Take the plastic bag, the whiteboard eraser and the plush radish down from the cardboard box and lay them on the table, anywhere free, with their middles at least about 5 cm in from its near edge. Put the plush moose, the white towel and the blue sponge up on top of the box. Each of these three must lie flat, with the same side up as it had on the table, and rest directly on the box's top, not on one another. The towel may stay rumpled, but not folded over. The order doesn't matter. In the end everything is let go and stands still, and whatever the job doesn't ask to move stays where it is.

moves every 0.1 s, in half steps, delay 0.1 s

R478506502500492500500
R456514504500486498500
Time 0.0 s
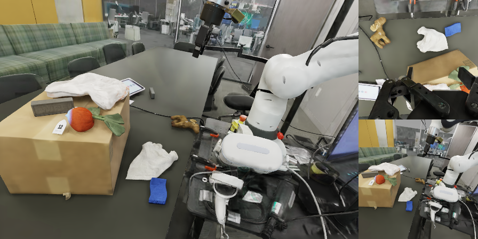C532 R522539421483599500474496404084e645474378

R434520505500478498500
R420524506500474496500
R414522509499472494469
R411518511497472494469
R409516513499472494472
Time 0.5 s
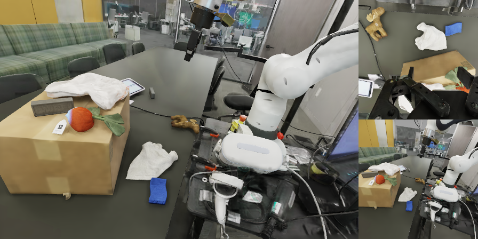C532 R512543421484599499485497401076e637467383

R409516515499472494483
R409518515500472496492
R407518515500472496500
R407518513500472496500
R407518513500472496500
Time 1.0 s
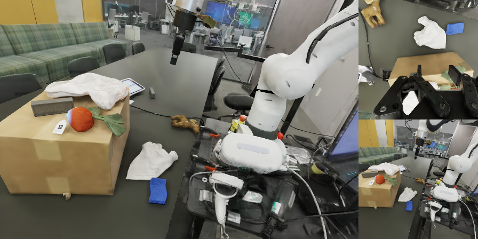C532 R498547422487599498502498400054e619458391

R407516511500472496500
R407518511498472496500
R404518510498472498500
R404518510498472498500
R404518510498472498500
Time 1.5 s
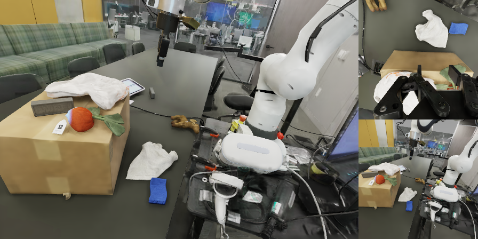C532 R484551424490599497518498402054e603453395

R404516510498474498500
R402516510500474498500
R403516512500474498500
R403518512500472498500
R403518512500472498500
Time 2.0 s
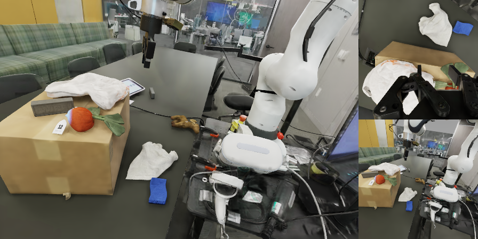C532 R472555425493600496532498405054e588453397

R403520512500472498500
R403520512500472498500
R405520512498472498500
R407518511498474498500
R407518511500474498500
